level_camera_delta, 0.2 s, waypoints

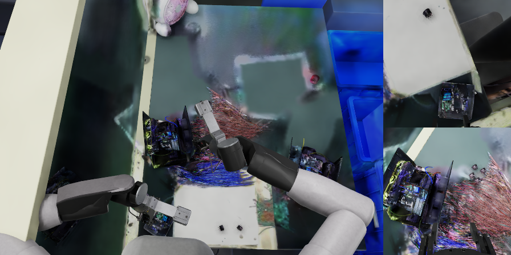R 61 1016 412, -23 83 51, 92 1 40, 53. L -102 1095 165, 18 98 -7, -34 0 -94, 44. Camera 1195, 2 92 40, 100 -2 0

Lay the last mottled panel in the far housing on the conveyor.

R499500500500500500501 L500499500500500500501
